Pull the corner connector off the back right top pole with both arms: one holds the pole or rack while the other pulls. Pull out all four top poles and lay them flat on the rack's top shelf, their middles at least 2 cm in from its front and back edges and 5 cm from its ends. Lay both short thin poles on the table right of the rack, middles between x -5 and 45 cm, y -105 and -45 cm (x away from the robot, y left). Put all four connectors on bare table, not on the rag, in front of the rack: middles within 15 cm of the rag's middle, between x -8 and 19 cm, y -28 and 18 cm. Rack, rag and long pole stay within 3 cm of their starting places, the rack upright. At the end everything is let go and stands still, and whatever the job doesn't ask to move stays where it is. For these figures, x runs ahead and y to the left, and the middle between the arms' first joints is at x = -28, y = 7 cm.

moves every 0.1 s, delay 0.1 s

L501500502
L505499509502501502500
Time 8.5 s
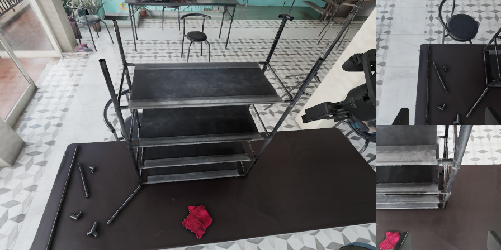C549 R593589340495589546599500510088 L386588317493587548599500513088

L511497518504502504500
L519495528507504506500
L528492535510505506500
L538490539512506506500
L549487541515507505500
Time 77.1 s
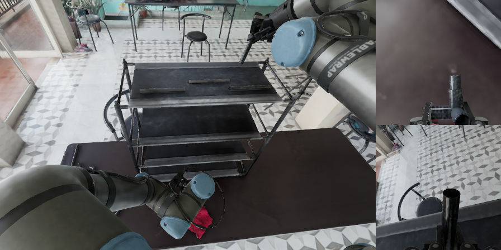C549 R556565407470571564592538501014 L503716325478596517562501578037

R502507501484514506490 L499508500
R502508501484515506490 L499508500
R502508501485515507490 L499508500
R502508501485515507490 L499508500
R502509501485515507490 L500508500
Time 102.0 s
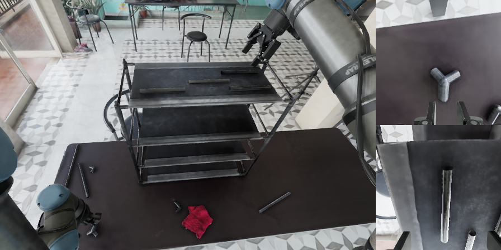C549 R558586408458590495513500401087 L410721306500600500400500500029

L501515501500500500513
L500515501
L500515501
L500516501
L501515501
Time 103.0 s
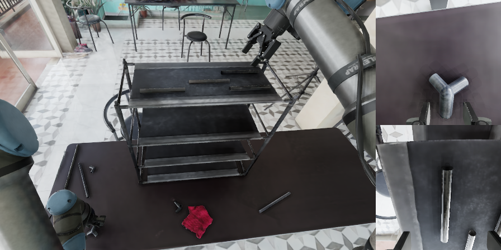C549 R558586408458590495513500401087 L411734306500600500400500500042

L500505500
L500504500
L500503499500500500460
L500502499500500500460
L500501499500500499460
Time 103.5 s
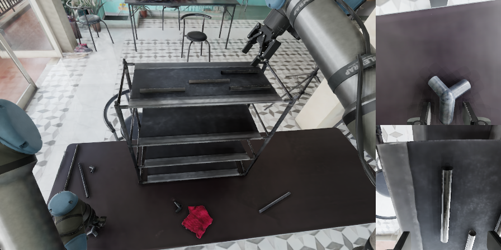C549 R558586408458590495513500401087 L411736306500600500400500500034

L500500499499500499475
L500500498499500500485
L500500499499500500485
L500495499500500500485
L500489499
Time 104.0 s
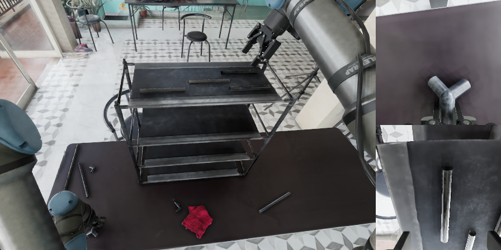C549 R558586408458590495513500401087 L411736306500600500400500500016

L500484500
L500483501
L500483500
L500483500
L500484500
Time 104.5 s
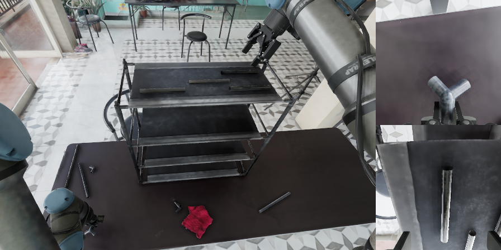C549 R558586408458590495513500401087 L411729306500600500400500500016

L500484500
L500489500
L500495500
hold
hold
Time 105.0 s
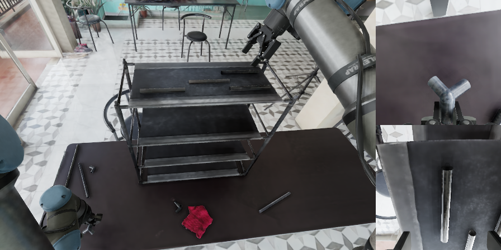C549 R558586408458590495513500401087 L411724306500600500400500500016

L503500502500503500490
L512501507500510500490
L526503515500520500490
L542505522500530500490
L558506525500539500490
L572505525500546500490
L585505521500550500490
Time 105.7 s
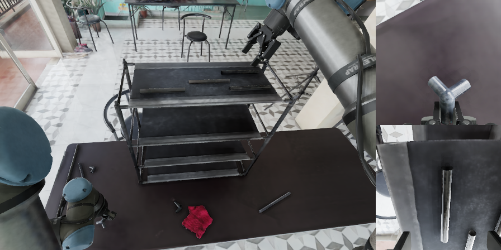C549 R558586408458590495513500401087 L427726314500600500408500540016

L594504514500553500490
L601503505500553500490
L602502495500553500490
L600501486500549500490
L591500478500545500490
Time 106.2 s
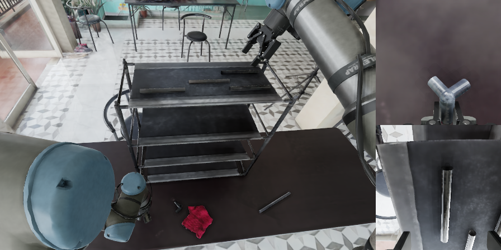C549 R558586408458590495513500401087 L470727317500600500466500594016

L578499476500537500490
L559499477500529500490
L537500484500518500490
L516500492500508500490
L504501498
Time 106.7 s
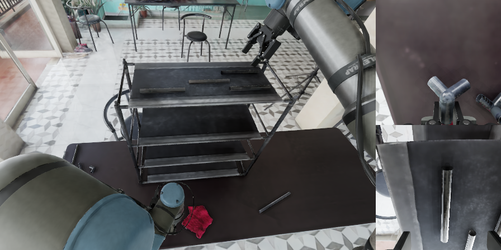C549 R558586408458590495513500401087 L498727308500600500514500599016

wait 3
L500505500
L500510500
L500514500
L500514501
L500513500
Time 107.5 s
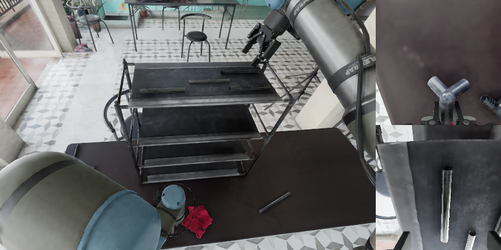C549 R558586408458590495513500401087 L499731308500600500514500599016

L500512500
L500508500
L500506501
L500502500500500500518
L500501500500500500518
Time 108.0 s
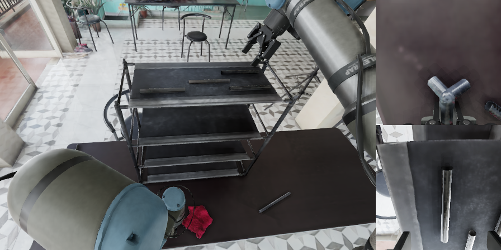C549 R558586408458590495513500401087 L499735308500600500514500599016

L500499500500500500518
L500499500500500500509
L500494500
L500489500
L500485500
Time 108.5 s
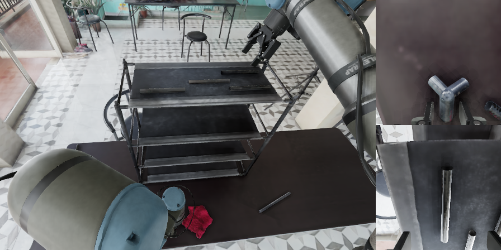C549 R558586408458590495513500401087 L499734308500600500514500599034

L500485500
L500485500
L500485500
L500486500
L500485500
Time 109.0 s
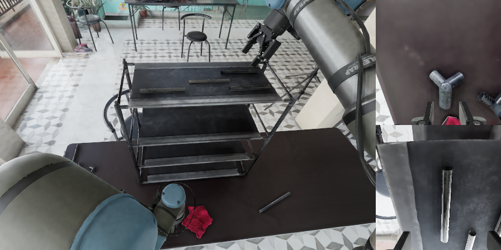C549 R558586408458590495513500401087 L499727308500600500514500599034

L500491500
L500495500
hold
hold
L495500503499498501500
L480500513499493501500
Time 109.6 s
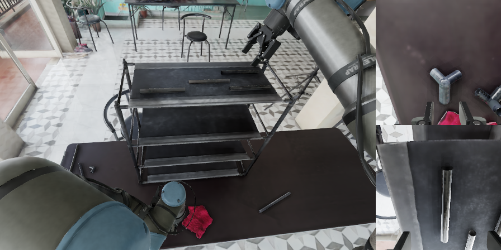C549 R558586408458590495513500401087 L499724308500600500514500599034

L458499527499486503500
L435498539500478504500
L415497543499472505500
L398497541499467505500
L385496534498464506500
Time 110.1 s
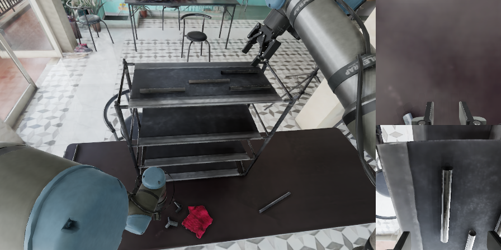C549 R558586408458590495513500401087 L474724322495600498485501599034

L378496524498462506500
L377496512497462506500
L381496499497463506500
L390496488496465505500
L403496481496468504500
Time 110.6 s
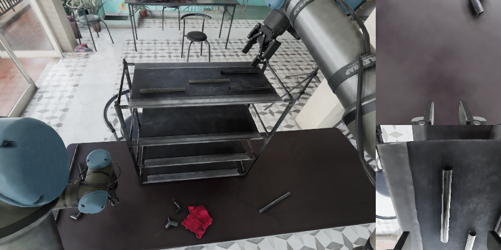C549 R558586408458590495513500401087 L421722329490599489433501574034

L421496479497473503500
L441497480497480503500
L464498486498487502500
L484499493499494501500
L496499498
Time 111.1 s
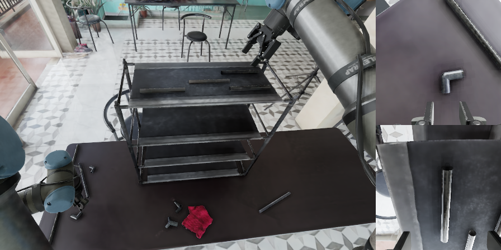C549 R558586408458590495513500401087 L392721322491598481412501547034

hold
hold
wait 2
L499505498504501498500
L498510497507501496500
L499515495510501495500
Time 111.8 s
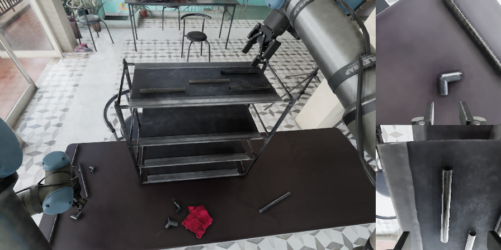C549 R558586408458590495513500401087 L391722321491598484412500547034

L499515495509500495500
L499516495508500495500
L499515496507500495500
L500516497505500497500
L500516497504500498500
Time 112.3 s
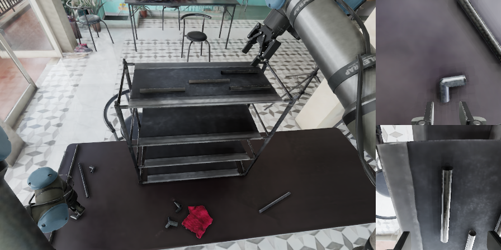C549 R558586408458590495513500401087 L390728320499600497412500547034

L500516499
L501516499
L501512500
L501510500
L500506500
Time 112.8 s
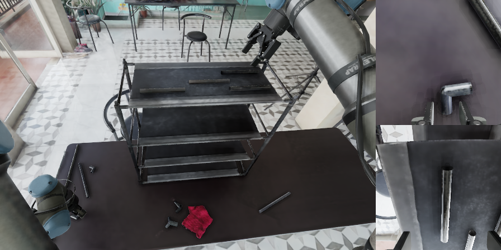C549 R558586408458590495513500401087 L390734319500600500412500547034

L500506500
L500503500500500500467
L500502500500500500467
L500500500500500500468
L500501499500500500483
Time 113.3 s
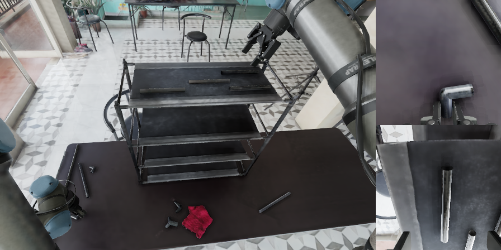C549 R558586408458590495513500401087 L390736319500600500412500547015

L500501499500500500487
L500500499500500500487
L500494499500500499487
L501489499
L500484500
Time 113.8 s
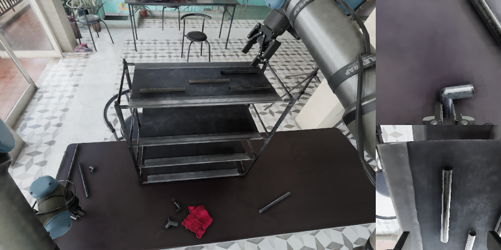C549 R558586408458590495513500401087 L390735319500600500412500547013

L501484500
L500483500
L500484500
L500484500
L500484500
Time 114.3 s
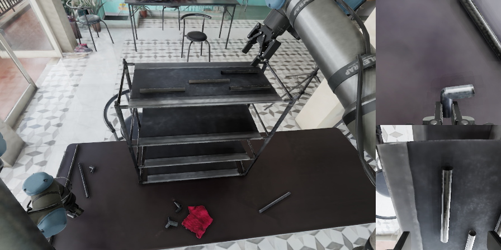C549 R558586408458590495513500401087 L390728319500600500412500547013

L500489500
L500495501
hold
hold
L506499503
L519498509500502500490
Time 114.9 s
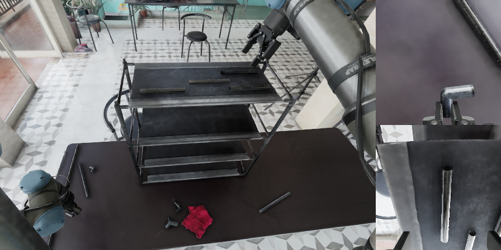C549 R558586408458590495513500401087 L390725319500600500412500547013

L540496518500503500490
L561494525500505501490
L579492527500505501490
L593491523500507501490
L601489515500507500490
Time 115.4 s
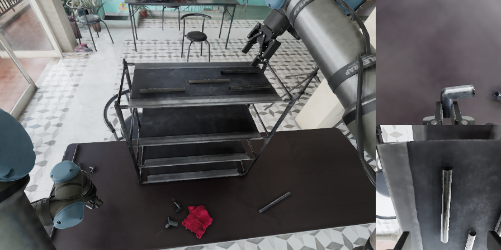C549 R558586408458590495513500401087 L414723327500600500415500553013

L604489506500507500490
L599488497500506500490
L589490491500505500490
L570491488500504500490
L544494491
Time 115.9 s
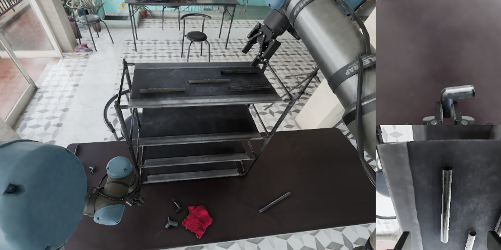C549 R558586408458590495513500401087 L457718327500600499420500561013

L520496496
L505498500
hold
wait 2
L509501506
L534507519
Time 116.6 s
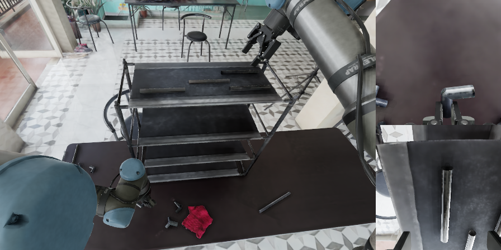C549 R558586408458590495513500401087 L465717326500600499421500562013

L569515533
L599522537
L613524529
L606523516
L576518505
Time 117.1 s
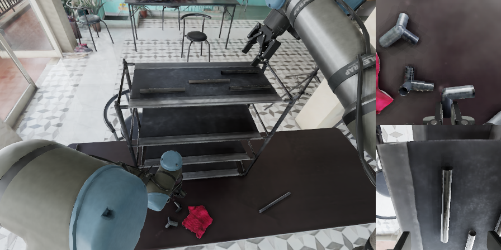C549 R558586408458590495513500401087 L501724339500600500421500562013

L536510500
L508504499
L499501499
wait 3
L500506500
L500510500
L500515500
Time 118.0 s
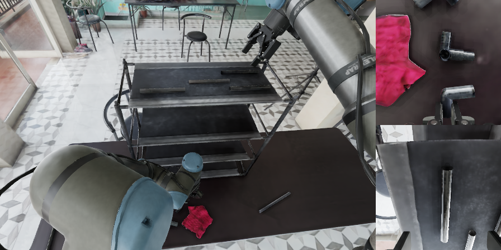C549 R558586408458590495513500401087 L515728339500600500421500562013

L500514500
L500514500
L500512500
L500509501
L500506501
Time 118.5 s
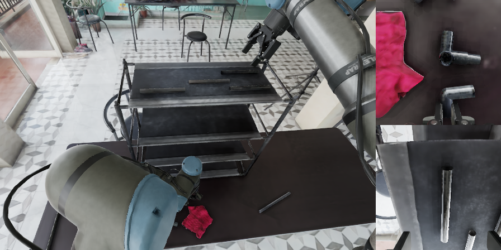C549 R558586408458590495513500401087 L514734339500600499421500562013

L500503501500500500517
L500501500500500500517
L500500500500500500517
L500499500500500500509
L500494500
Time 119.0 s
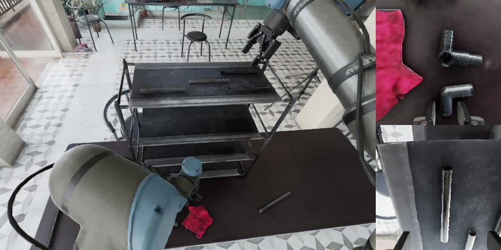C549 R558586408458590495513500401087 L514735339500600499421500562030

L500489500
L501485500
L500485500
L500485500
L500485500
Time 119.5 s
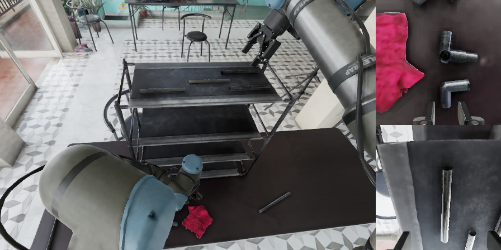C549 R558586408458590495513500401087 L515730339500600499421500562031

L500485500
L500485500
L500490500
L500495500
hold
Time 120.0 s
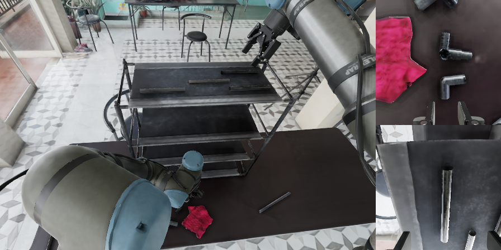C549 R558586408458590495513500401087 L515725339500600499421500562031

hold
L491499500
L467497498
L433494494
L405490484
L391488471
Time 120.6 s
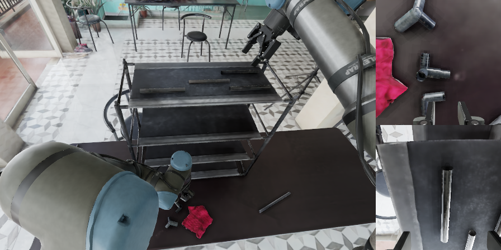C549 R558586408458590495513500401087 L499724338500600499421500562031

L391487457
L401487448
L418488444
L440490450
L465494465
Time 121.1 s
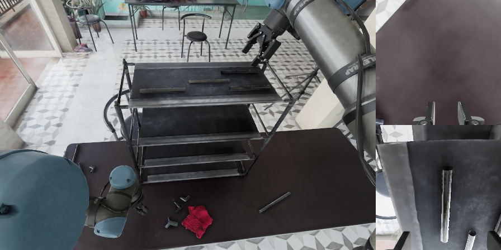C549 R558586408458590495513500401087 L455718317500600499421500562031

L486497485
L497499497
hold
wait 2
L496501511501498499500
L482502540502494498500
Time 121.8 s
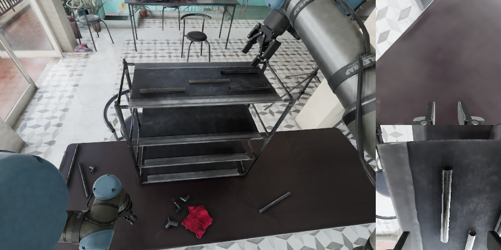C549 R558586408458590495513500401087 L449717311500600499421500561031

L457505578505488496500
L428507607507483495500
L400509617509480495500
L428506576506487497500
L417506567506487497500
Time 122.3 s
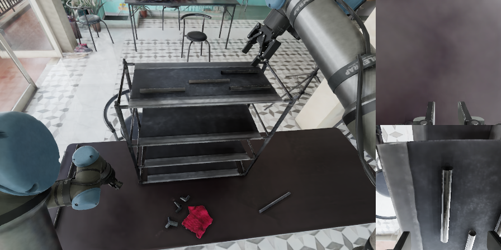C549 R558586408458590495513500401087 L422719349505599510410500543031

L409506560506487497500
L383506569508484497500
L421505539505490499500
L463503516502496500500
L492502503
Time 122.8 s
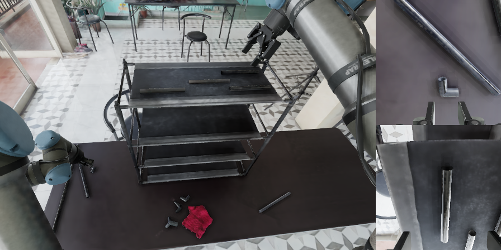C549 R558586408458590495513500401087 L385721374505598520404500526031

hold
hold
hold
L501506502496500501526
L502511504493501502526
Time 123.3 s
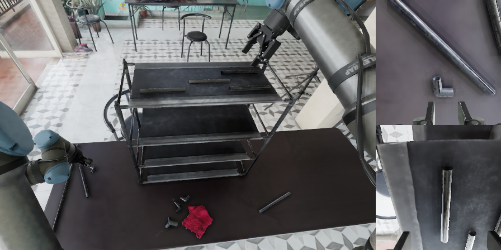C549 R558586408458590495513500401087 L384721374505598519403500526031

L503514506490501502525
L503514505490502503513
L502514505490501502500
L502515505491502503500
L501515504494501501500
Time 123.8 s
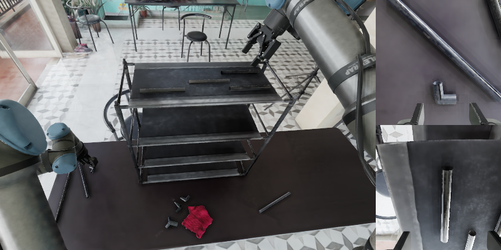C549 R558586408458590495513500401087 L385727376502600505404500528057

L502515503496501501500
L501515501
L501516501
L500513500
L500509500
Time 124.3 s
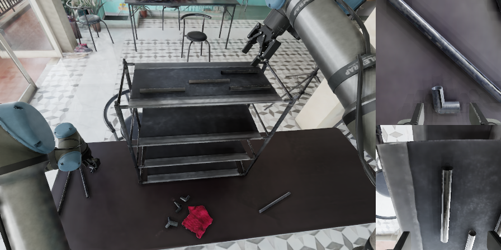C549 R558586408458590495513500401087 L385734377501600500404501529057

L500505500
L500505500
L500503500500500500460
L500501500500500500460
L499500500500500501460
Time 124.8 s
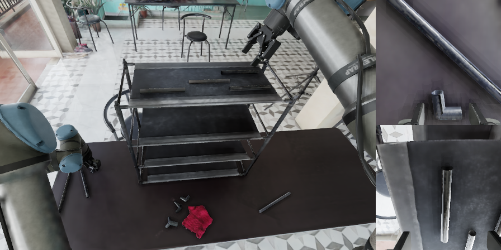C549 R558586408458590495513500401087 L385736377501600500404501529048

L499500500500500501460
L499500500500500500469
L501500499500500499469
L501495499500500500469
L500489499
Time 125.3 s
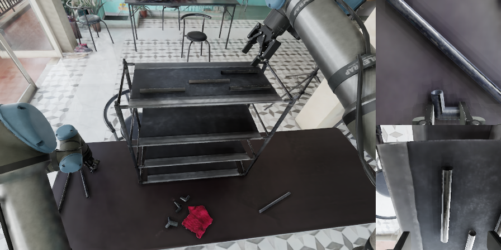C549 R558586408458590495513500401087 L385736377501600500404501529032

L499483500
L500482500
L500483500
L500483500
L500483500
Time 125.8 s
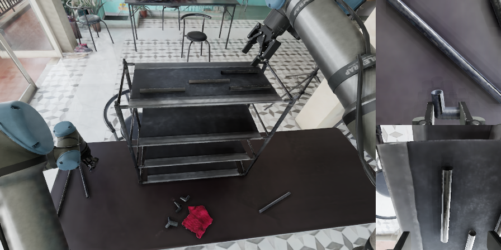C549 R558586408458590495513500401087 L385730377500600500404500529032

L500483500
L500489500
L500494500
hold
hold
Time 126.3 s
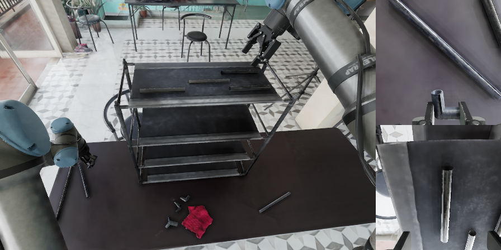C549 R558586408458590495513500401087 L385725377500600500404500529032

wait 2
L511499496
L540496483
L577492462
L607488439
L617486418
L612486404
